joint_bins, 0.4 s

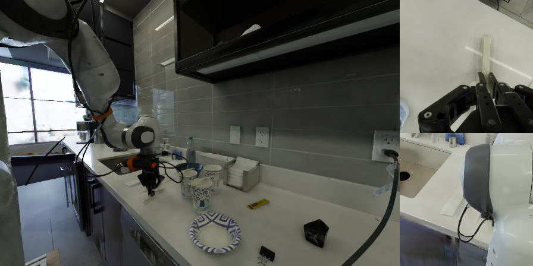R joints 8 -1 14 -147 -2 146 -2, 413 161 23, -2 -2 -100, -43 90 -1, 11. Camera 101 -433 364, 73 67 -10, 68 -73 0

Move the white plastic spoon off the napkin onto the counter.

128 133 128 126 126 135 128 1
